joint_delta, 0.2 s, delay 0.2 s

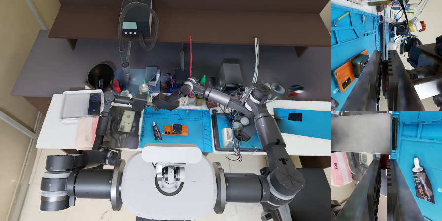R joints -16 88 5 -66 91 56 58, 502 75 165, 2 58 -81, 0 -81 -58, 6. L joints -108 -98 100 -92 -66 86 -23, 532 87 157, 1 -96 -27, -1 -27 96, 6. Camera -108 23 1270, 48 -1 -88, 2 -100 2

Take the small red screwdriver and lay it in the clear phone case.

R500500500499500500499494 L500506506499495496497494
